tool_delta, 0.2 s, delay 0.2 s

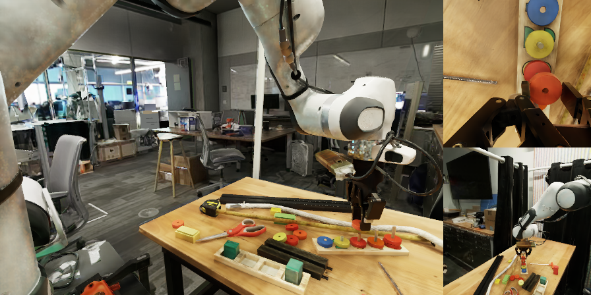R 338 312 552, 0 100 2, 6 -2 100, 36. Camera 387, 0 20 98, 100 2 0

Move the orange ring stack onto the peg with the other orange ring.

R484490483490482500465
